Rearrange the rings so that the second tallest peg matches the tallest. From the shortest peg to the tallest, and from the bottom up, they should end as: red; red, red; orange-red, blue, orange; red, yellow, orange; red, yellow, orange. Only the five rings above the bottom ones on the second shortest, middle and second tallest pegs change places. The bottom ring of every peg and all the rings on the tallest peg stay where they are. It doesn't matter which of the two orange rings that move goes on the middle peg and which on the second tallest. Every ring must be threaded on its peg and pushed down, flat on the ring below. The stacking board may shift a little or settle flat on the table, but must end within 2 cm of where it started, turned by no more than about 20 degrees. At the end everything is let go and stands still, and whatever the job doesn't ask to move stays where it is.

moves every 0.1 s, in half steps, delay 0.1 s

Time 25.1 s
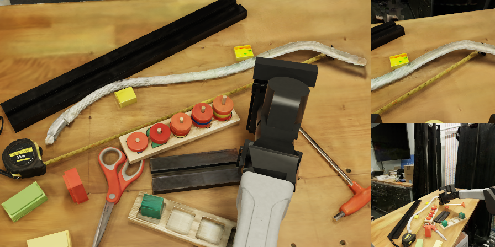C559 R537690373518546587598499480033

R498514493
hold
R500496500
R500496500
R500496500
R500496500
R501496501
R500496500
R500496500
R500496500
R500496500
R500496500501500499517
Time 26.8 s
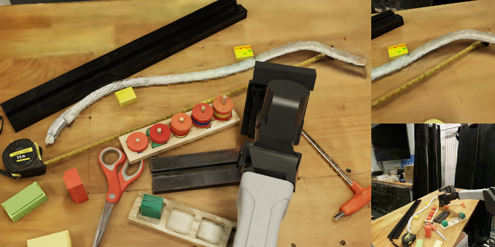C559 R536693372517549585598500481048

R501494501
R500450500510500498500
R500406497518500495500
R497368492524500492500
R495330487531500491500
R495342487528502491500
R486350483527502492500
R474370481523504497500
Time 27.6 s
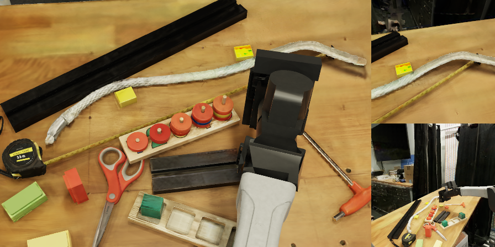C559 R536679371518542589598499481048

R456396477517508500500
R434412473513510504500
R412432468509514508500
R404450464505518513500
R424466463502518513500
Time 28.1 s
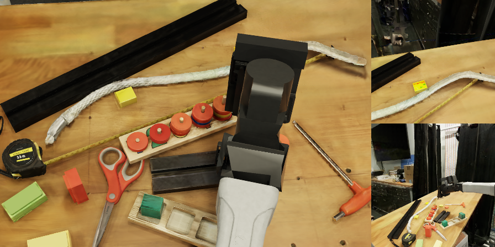C559 R525665369518535592598501480048

R435472457502522513500
R441476449500526511500
R445474447500526511500
R435468446503524511500
R432464443506524511500
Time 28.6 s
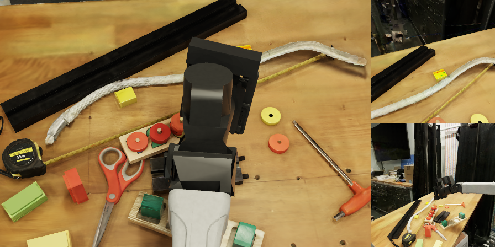C559 R510665363522539589596506474048

R451468447504524510500
R459484453503524508500
R468502458500524508500
R484530468493520504500
R492542479492516503500
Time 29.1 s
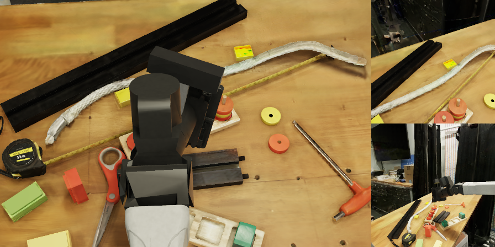C559 R498665358527541587594509467048

R501542487490514502500
R505542491492512500500
R503550494492510500500
R500556497489508500500
R500562500489508500500
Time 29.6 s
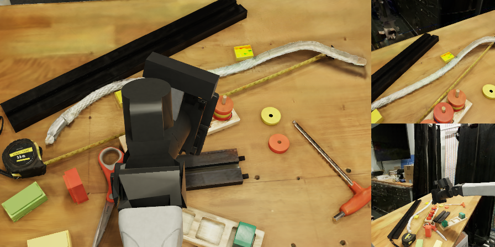C559 R497668356529543585593509464048

R500560500489508500500
R500554497490508502500
R500548497492508500500
R500548497492508500500
R500548497492508500500
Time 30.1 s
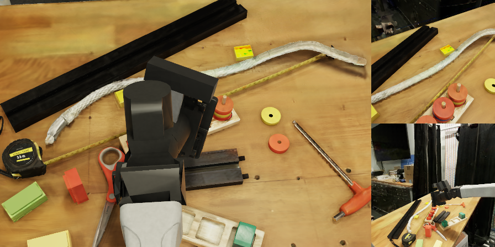C559 R497673357529546584593508463048

R498544496492508500500
R500538494493508499500
R500532494494508500500
R500530494494506500500
R498530493494506500500
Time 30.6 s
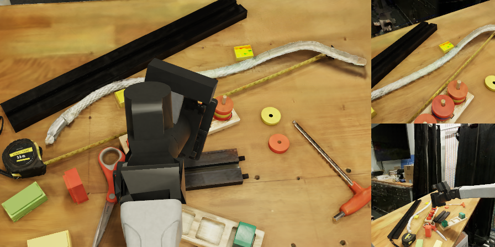C559 R497675358530547583592507463048

R498530493494506500500
R498528493494506500500
R498522496
R500512497
hold
hold
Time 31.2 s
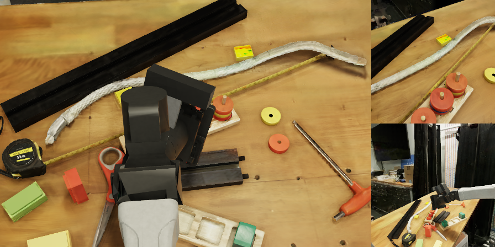C559 R497679357532550581591506460048

R500496500
R500496500
R500496500
R500496500
R500496500
R500496500
R500496500
hold
R493490524506498500500
R491484544508496500500
R488480555511496500500
R490494545507496498500
R489504529503496500500
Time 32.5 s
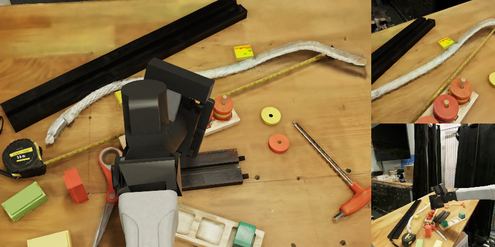C559 R497679361532549581591507460048

R490510519500496500500
R492508517
R493504519501496499500
R492504517
R492504517501496499500
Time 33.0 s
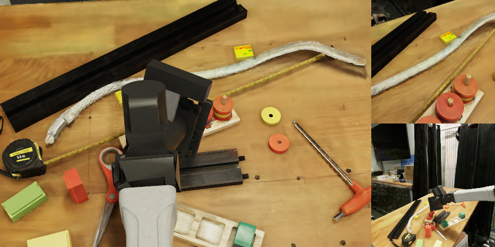C559 R496684362532551580591505460048

R492504517
R495504517501498499500
R495498517
R495492517
R495490514
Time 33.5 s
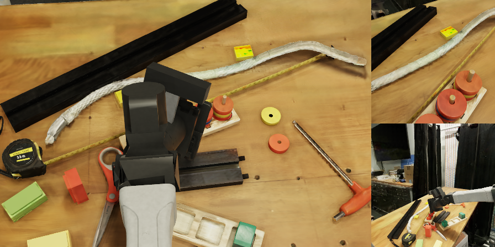C559 R496687362532552579591505460048

R495490514
R495490514
R495490514
R496490510
R499490507
R502492504
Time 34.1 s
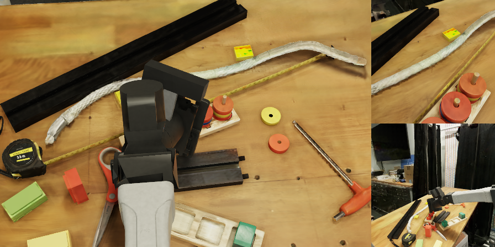C559 R495686364532551580592505460048

R502494504
hold
hold
hold
R500500500500500500475
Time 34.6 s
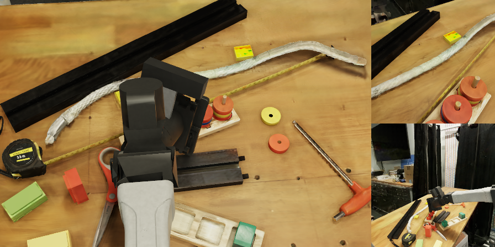C559 R495685364532551580592505461048

R500500500500500500475
R500500500500500500488
R500500500500500500492
R500500500500500500492
R500500500500500500492
R500454494510500501490
R500410489517500502490
